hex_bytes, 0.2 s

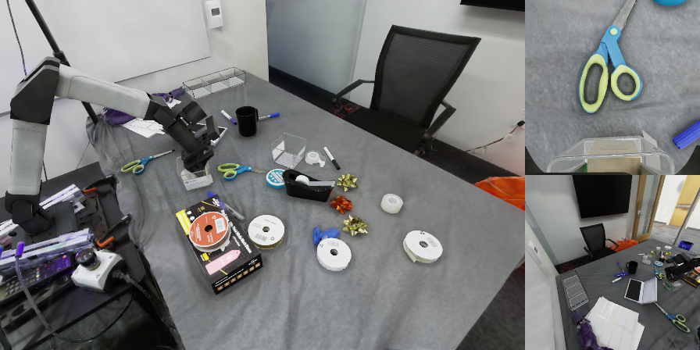R -245 562 656, 39 91 12, 24 3 -97, 56. Camera 608, -4 67 74, 100 5 0

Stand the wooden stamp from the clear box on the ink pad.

80080080080080080039A
